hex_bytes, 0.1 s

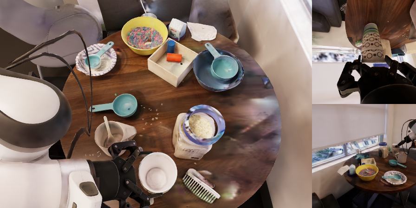R 4 486 68, 77 60 19, -24 -1 97, 87. Camera 619, 1 89 46, 100 -1 0

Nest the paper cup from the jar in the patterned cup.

7EE8007D2800800800008
